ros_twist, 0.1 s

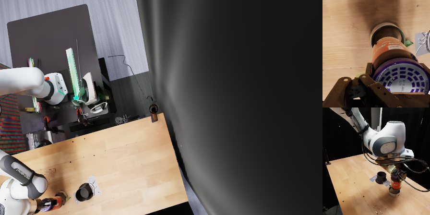R 663 -42 136, 22 0 -98, 1 100 0, 72. Camera 452 654 1256, -18 4 -98, 21 98 0

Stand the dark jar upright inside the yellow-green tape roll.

twist: {linear: {x: 0.000, y: 0.000, z: 0.000}, angular: {x: 0.00, y: 0.00, z: 0.00}}
gripper: {position: 0.031}
